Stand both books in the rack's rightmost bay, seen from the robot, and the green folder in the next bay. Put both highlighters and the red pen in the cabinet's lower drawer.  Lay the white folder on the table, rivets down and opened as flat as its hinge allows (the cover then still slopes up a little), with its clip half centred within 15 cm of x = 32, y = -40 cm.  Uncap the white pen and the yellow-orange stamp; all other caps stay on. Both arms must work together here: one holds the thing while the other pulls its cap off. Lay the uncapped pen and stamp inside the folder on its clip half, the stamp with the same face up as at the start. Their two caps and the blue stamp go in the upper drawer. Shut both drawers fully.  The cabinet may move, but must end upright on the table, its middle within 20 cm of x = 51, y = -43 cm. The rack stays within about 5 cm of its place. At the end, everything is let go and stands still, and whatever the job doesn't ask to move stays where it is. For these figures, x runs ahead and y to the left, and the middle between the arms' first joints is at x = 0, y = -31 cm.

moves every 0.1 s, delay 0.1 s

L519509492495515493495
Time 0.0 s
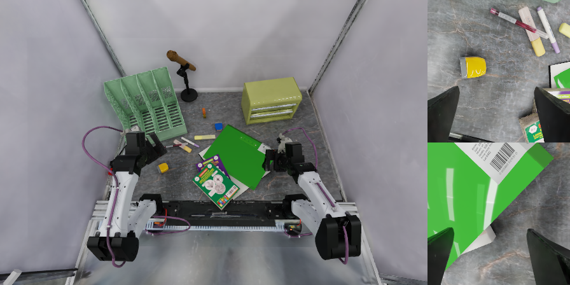C561 R563727344476578558597524507085 L427697347492576565587473541085

L538517484490530485495
L547524479487538480492
L549526477487540478495
L548525477488539476493
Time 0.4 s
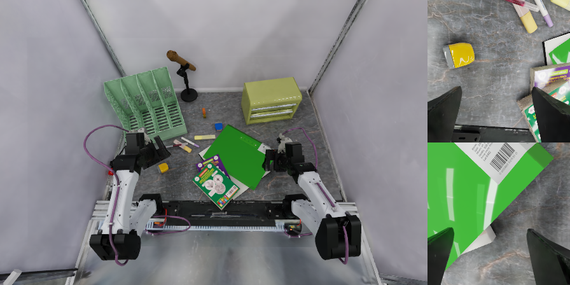C561 R563727344476578558597524507085 L435701344514580558590466526078

L547521476490537474495
L546518476492535471492
L546515476493533470495
L544514476493530468493
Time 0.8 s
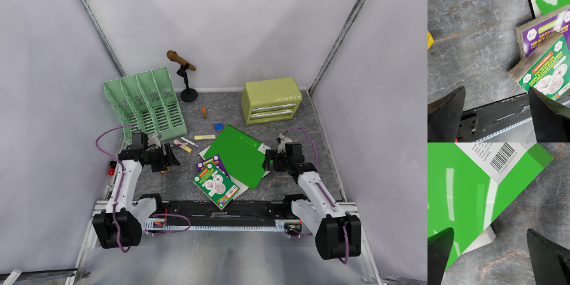C561 R563727344476578558597524507085 L446711337548581534585448505069

L542511477494527467500
L539510483496523468493
L537509488498519470500
L535514489498515474495
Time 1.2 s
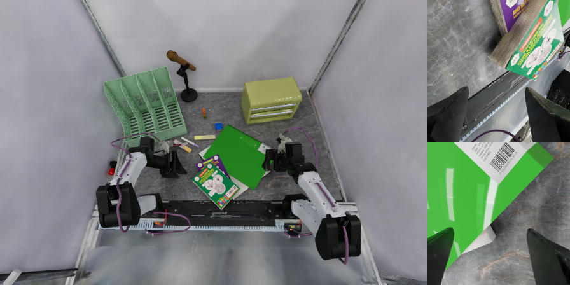C561 R563727344476578558597524507085 L456718329573568509568427498062

L533519489498512478500
L527519488498508484500
L521517489499506489500
L514506496501503492500
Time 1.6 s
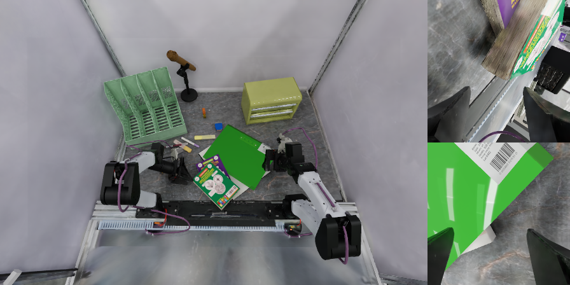C561 R563727344476578558597524507085 L464727323583556495556417497059

L510499500501501493500
L507494503501500493500
L506493501500500494500
L506493498498500494500
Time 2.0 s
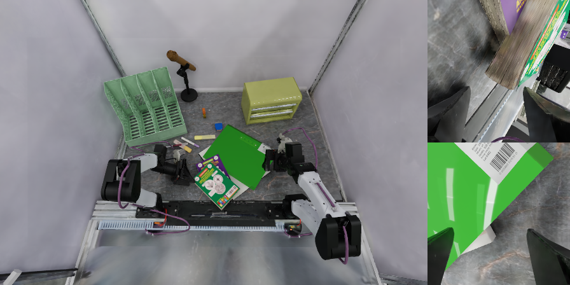C561 R563727344476578558597524507085 L466729323584554495554416494059

L506493497498500495500
L505494497498500495500
L503496498499500497500
L502497499
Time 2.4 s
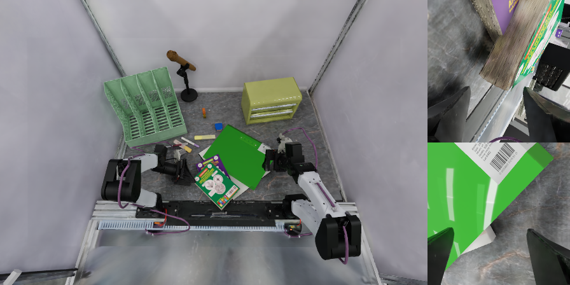C561 R563727344476578558597524507085 L467728323586551494551414495059

hold
hold
hold
hold
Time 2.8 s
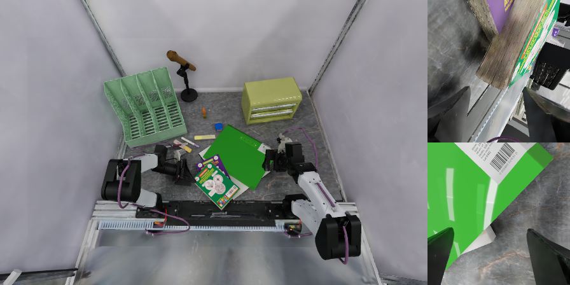C561 R563727344476578558597524507085 L467728323587550494549413496059

hold
L491490489501505501500
L483480477501510501500
L476473480504511499500
L473469490509510496500
L470475505514505491500
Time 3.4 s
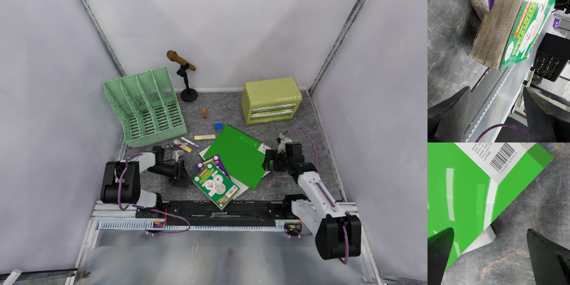C561 R563727344476578558597524507085 L464723320587548491548413492059

L468481515517500487500
L475490519520498484500
L483494521524497483500
L493503521524497484500
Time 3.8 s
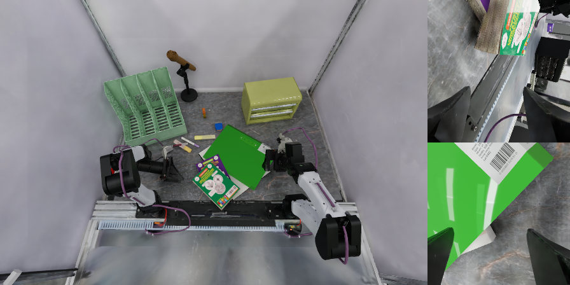C561 R563727344476578558597524507085 L455720325592539501539410482059

L496510523521495486500
L502514517513496489500
L506517509509498492500
L506512504506499496500
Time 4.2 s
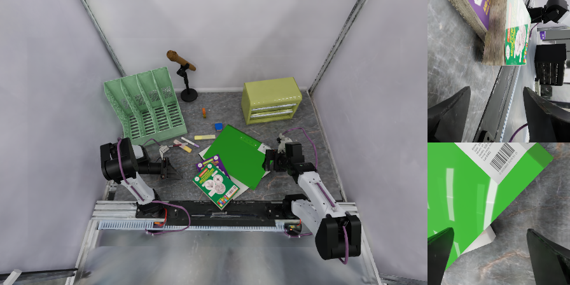C561 R563727344476578558597524507085 L454723329596525509527408470059

L504507501504500498500
L501502501503500499500
hold
hold
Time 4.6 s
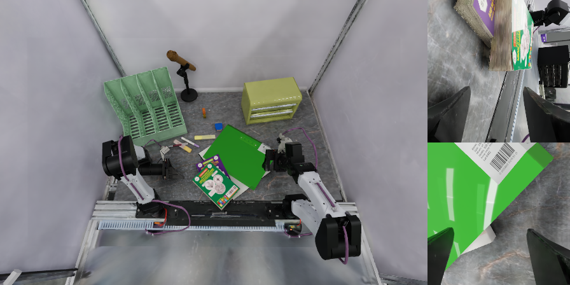C561 R563727344476578558597524507085 L456726330597522511525409467059

hold
hold
hold
hold
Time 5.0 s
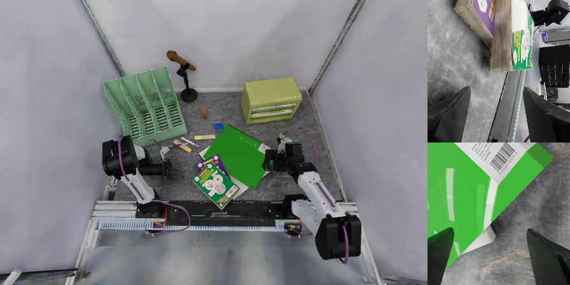C561 R563727344476578558597524507085 L456726330597522511524409465059

hold
L506500505498499500500
L512503510498497500500
L516503510
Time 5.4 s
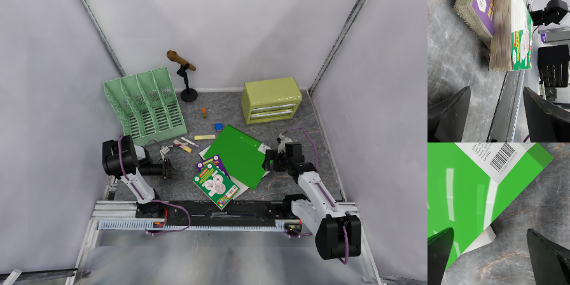C561 R563727344476578558597524507085 L456726330597522510524409467059

L516502509501498500500
L513500511503498500500
L512500512503498500500
L512499510503498500500
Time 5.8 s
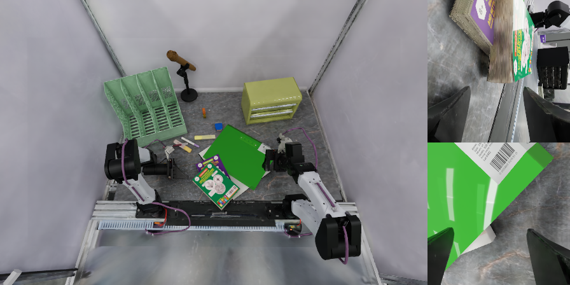C561 R563727344476578558597524507085 L461727330597522510524408468059

L512498510503498500500
L511497511504498499500
L511497512504498499500
L511496512504498499500
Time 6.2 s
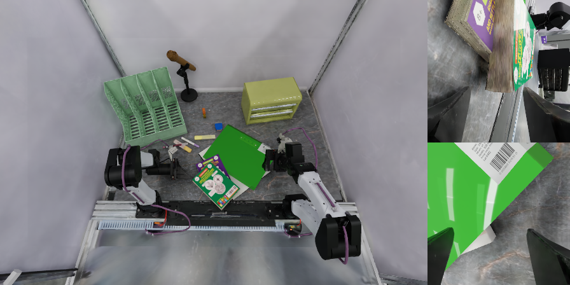C561 R563727344476578558597524507085 L465728330597523510525408469059

L511496511505498499500
L511496511505498499500
L511496512505498499500
L511496512506498500500
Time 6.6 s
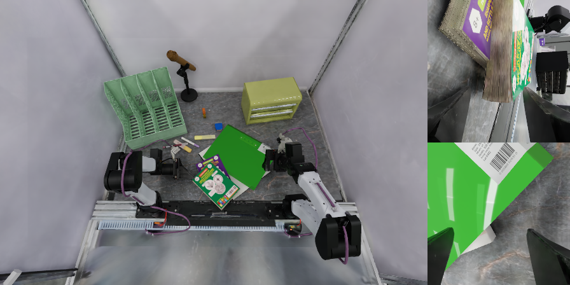C561 R563727344476578558597524507085 L468728330597522510524408470058

L511496512507498501500
L511499508506499501500
L511500505505499502500
L507501507504499502500
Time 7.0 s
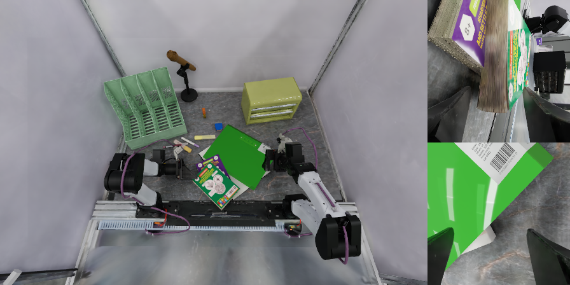C561 R563727344476578558597524507085 L472727330597521508522407470058

L504501508504498502500
L501499508502497501500
L501498506500497500500
L500496507494496498460
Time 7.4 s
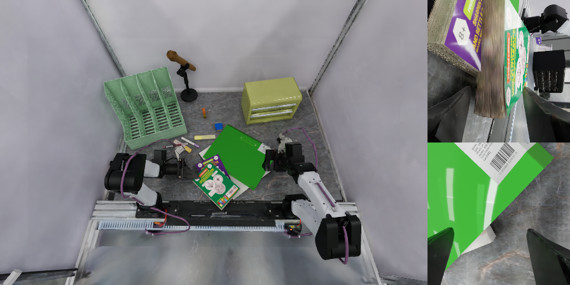C561 R563727344476578558597524507085 L473727330598520508522407470058

L498494509488496496460
L497491511484495495460
L496488513482495493474
L495487515483494493474
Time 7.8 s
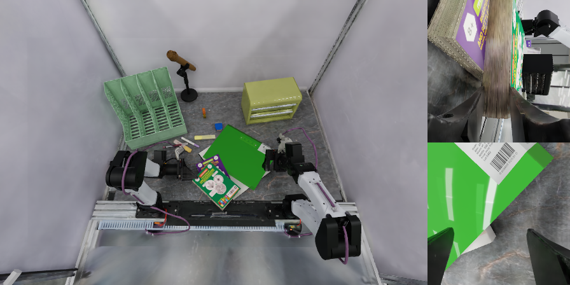C561 R563727344476578558597524507085 L473727330598518508520403483026

L495489516484494494475
L496492514490495496490
L497493514495497498490
L498495513
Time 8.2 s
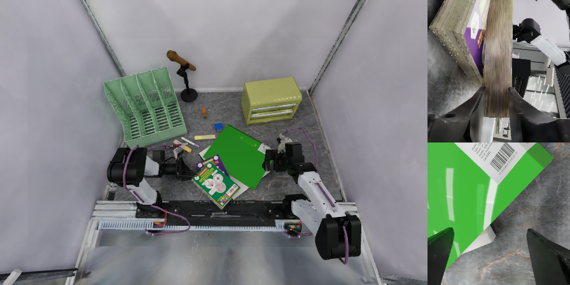C561 R563727344476578558597524507085 L472725331599514509514401500024

L498495513
L498496511
L498496511
L499497510
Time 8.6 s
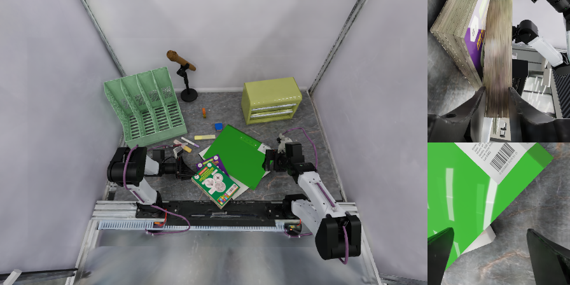C561 R563727344476578558597524507085 L471724332599514509514401501023

L499498507
L500499504
L500500503
L500500502
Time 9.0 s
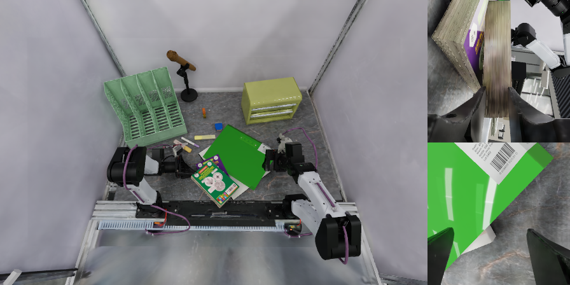C561 R563727344476578558597524507085 L471723333599514510514401502023

hold
hold
hold
L500491497497499500490
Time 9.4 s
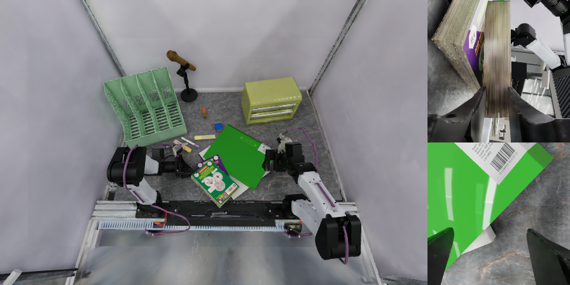C561 R563727344476578558597524507085 L471723334599514510514401501023

L500482494493499501490
L500473495492498502490
L500467496492498503490
L498466503492495506490
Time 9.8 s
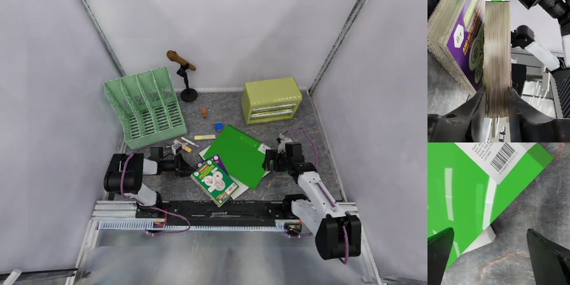C561 R563727344476578558597524507085 L471719335598516513516401500022

L497465507492492509490
L494459518497486515490
L492455528502482520490
L488455534505479524490
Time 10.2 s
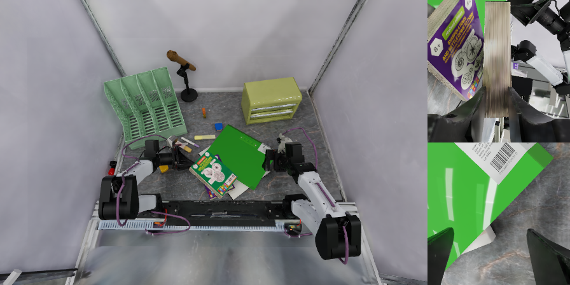C561 R563727344476578558597524507085 L469708341593528524530405497022

L486460536505477526490
L484466534503477528490
L483468532503477530490
L480465533505477530490
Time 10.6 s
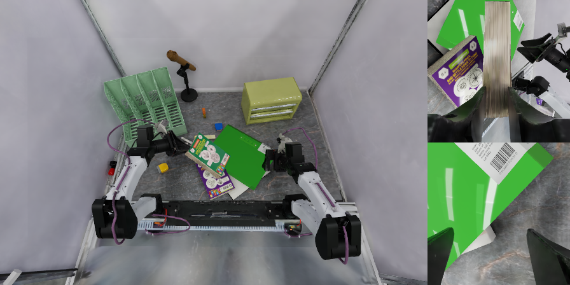C561 R563727344476578558597524507085 L465694354575546547555416496022

L478462534508477531490
L476463535508477530490
L474463536509476531490
L473462535510476531490
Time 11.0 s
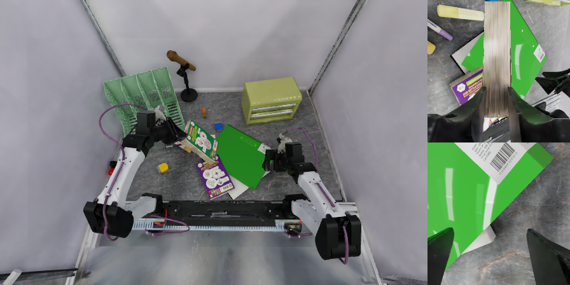C561 R563727344476578558597524507085 L461682364548561563577436503022

L471459534511476531490
R504504494497501497500 L473457533512478531490
R508509488494501495500 L473456533512479531490
R514494501491502490470 L476461529511481530490
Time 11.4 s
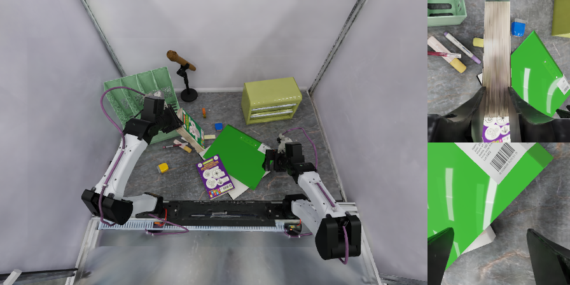C561 R563727344477578558597524507085 L456672373518567572591460515022

R519478516489501486470 L476465526509483529490
R518467540490499484460 L477471521507485528490
R516467554492496484465 L478475518505487527490
R510486545492494485460 L483478517505489524490
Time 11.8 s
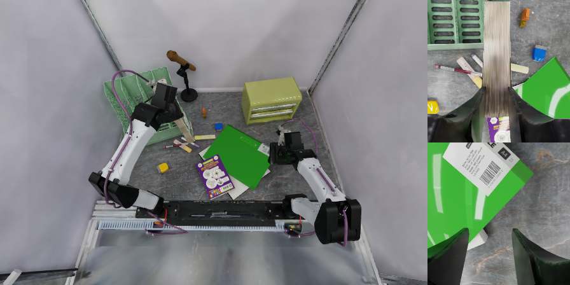C561 R566721352485585550599514505042 L454666381493566575595482525022

R505498535493492487467 L487480515505491521490
R503502518495494490481 L485482510506492517490
R501500507497495494495 L486483506506494512490
R501495501500497496500 L488482502507496509490
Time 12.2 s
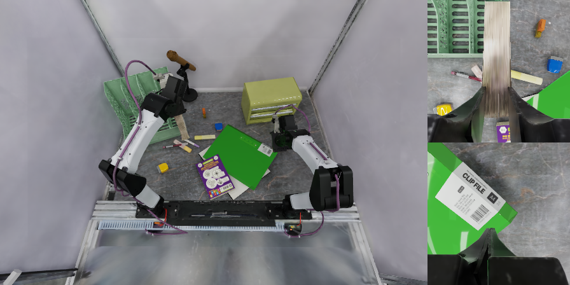C561 R568721362492590542600505509000 L453665385480565573595496530022

R501493501501498497500 L490481503507497507490
R501493502 L491481504508497506490
R500493502 L492481504508498506490
R500493502 L493483504507497505490
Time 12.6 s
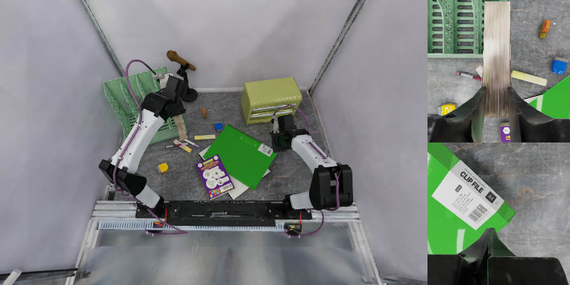C561 R568722362493591542599503510000 L452664385478565573595499530022

R500495502 L494486504506498504490
R500497500 L495488504506498502490
L496493503504498501490
L498497501
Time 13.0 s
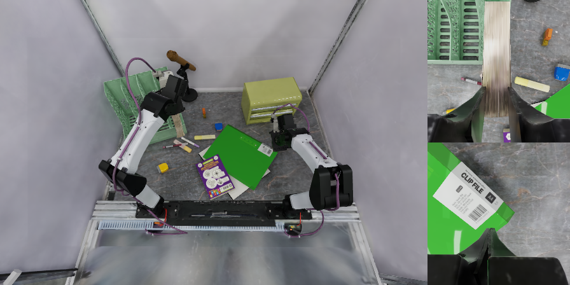C561 R569720363494591542599501511000 L451661386474560575595502531022

hold
hold
L500500498
L500501498
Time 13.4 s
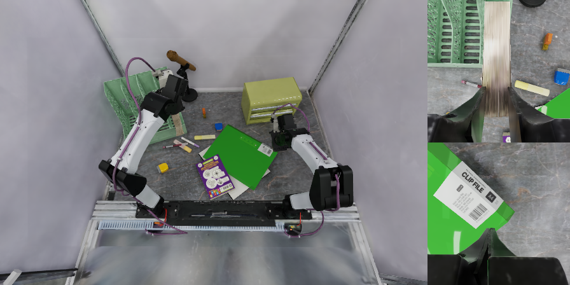C561 R568720363494590542599501511000 L450660386473559576595502532022

L500501497
L500501498
L500502498
L501503499
L501504499
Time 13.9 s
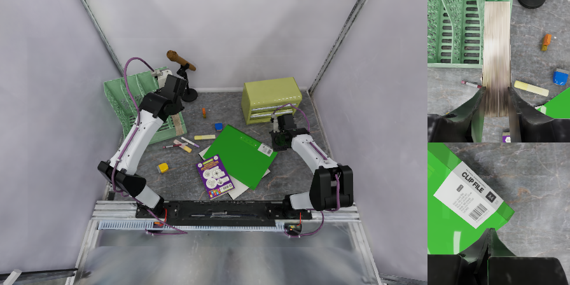C561 R568720363494590542599501511000 L450659386473558577595501532022

L501504500
L501503500
L501503500
hold
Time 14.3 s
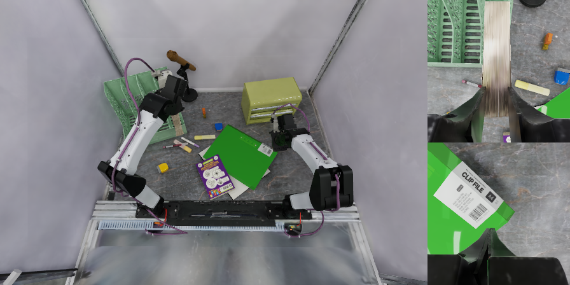C561 R568720363494590542599501511000 L450660386473559576595502532022

hold
L499502515500502500490
L496503530500504499490
L497504534500504499490
L493506544500504500490
L494505548501504500490
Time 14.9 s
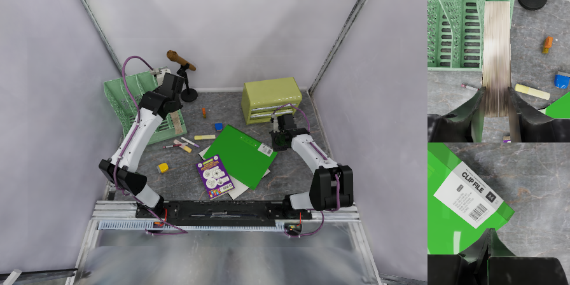C561 R568720363494590542599501511000 L448662390474560576595501532022

L495501546502505499490
L492499549504503499490
L492498550505503499490
L492497552505502499490
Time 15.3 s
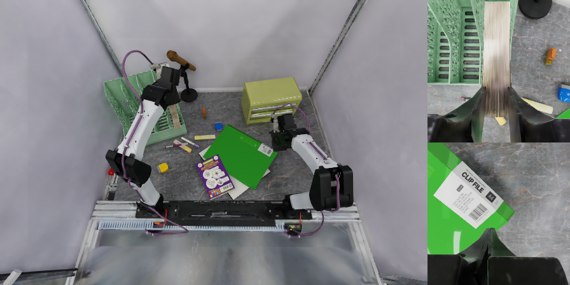C561 R568720363494590542599501511000 L444665402473560575595502532022

L493505549505502499490
L494513545504502499490
L497520535503503499490
L500524531503503499490
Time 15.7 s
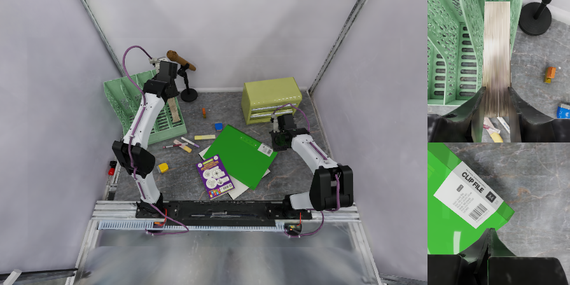C561 R568720363494590542599501511000 L441668413472559576594501533022

L501529527502503499490
L501533526501503499490
L501534524501503499490
L500533523502503499490
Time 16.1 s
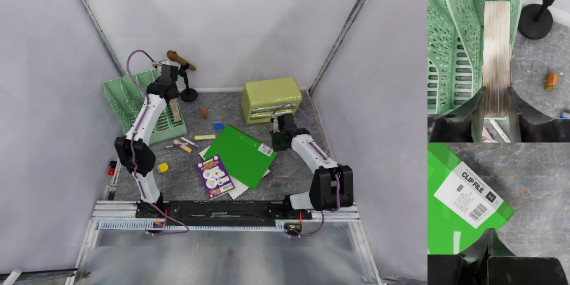C561 R568720363494590542599501511000 L441675418473558576594501533022

L500532521502503500490
L501528519503503499490
L501521518503503499490
L501518515502502499490
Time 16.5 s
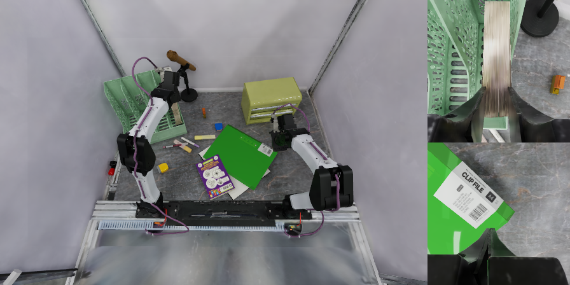C561 R568720363494590542599501511000 L441685420473559576595501533022

L500515513
L500515511
L499517509500502500490
L498518507
